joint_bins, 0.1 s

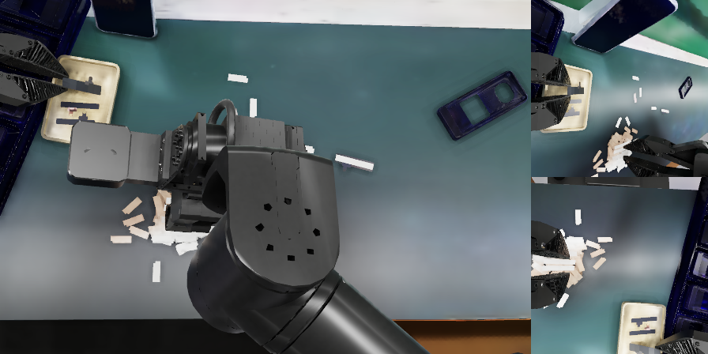R joints -1 -42 38 -126 39 51 75, 280 -151 39, 1 28 -96, 100 -4 0, 17. L joints -40 35 -68 -82 20 12 -44, 407 -21 48, -3 -77 -64, -100 4 0, 9. Camera 156 -209 850, 18 -5 -98, 1 -100 5

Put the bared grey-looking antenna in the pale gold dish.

128 127 128 126 129 130 130 50 128 127 128 129 128 127 128 9
